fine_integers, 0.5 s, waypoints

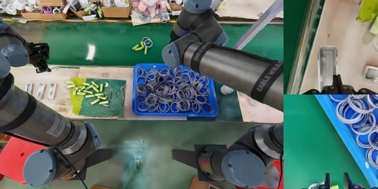R 566 -150 162, 23 8 -97, -83 54 -15, 24. L 483 550 67, 0 0 -100, -97 -26 0, 1. Camera 69 3 747, 36 0 -93, 1 -100 0
56643,-15035,16191,-13965,25390,-580,2372,48263,55002,6733,-24945,19075,33,146

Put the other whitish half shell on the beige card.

73025,-5589,11168,-20033,23686,-52,2376,46267,61991,6315,-24024,20214,34,0
